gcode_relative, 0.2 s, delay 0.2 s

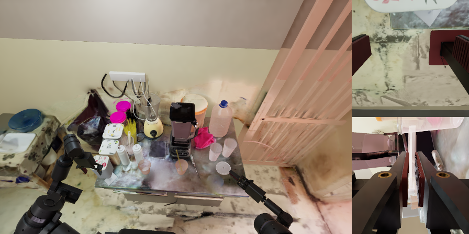R 443 -423 146, 72 69 -11, -8 -7 -99, 7. L 368 464 181, -2 1 -100, -3 -100 -1, 86. Camera -73 -65 1228, 68 3 -74, 6 -100 2

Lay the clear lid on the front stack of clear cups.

T1 G91 G1 X40.4 Y10.1 Z20.7 A-1.2 B1.0 C2.7 S0.0
